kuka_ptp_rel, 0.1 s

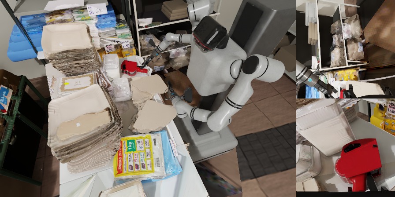R joints -30 117 -64 -84 -115 -46 142, 230 -481 57, 66 -13 -74, -44 -86 -24, 66. L joints -25 -121 145 62 69 39 10, 133 -164 95, -17 -88 -44, 8 43 -90, 65. Camera 503 510 957, -19 -57 -80, -95 31 0

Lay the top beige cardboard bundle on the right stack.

R: PTP_REL {A1 0.03, A2 -1.36, A3 -2.32, A4 1.04, A5 1.21, A6 2.05, A7 0.68}
L: PTP_REL {A1 0.02, A2 0.09, A3 0.07, A4 0.07, A5 0.01, A6 -0.04, A7 -0.04}
L: GRIP(65.6)
